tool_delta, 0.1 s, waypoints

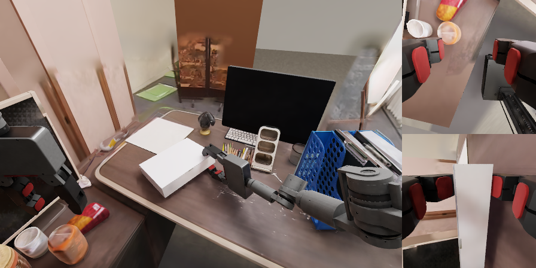R 21 705 726, -58 27 77, 20 96 -19, 33. L -437 522 331, -1 100 2, 100 2 -3, 106. Base. Camera 784, 0 60 80, 100 1 0

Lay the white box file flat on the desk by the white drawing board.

R500503499497500499528 L500500501500500499500 B500500500
